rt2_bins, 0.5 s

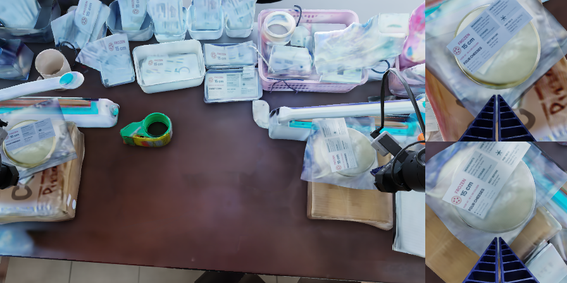R 476 -388 96, 30 27 -92, 67 -74 0, 5. L 442 523 107, 38 -3 -93, -27 -96 -8, 5. Camera 194 12 1028, 35 1 -94, 4 -100 0

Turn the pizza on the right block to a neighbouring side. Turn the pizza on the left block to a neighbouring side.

0 130 128 124 123 125 133 255 129 128 121 128 126 133 255
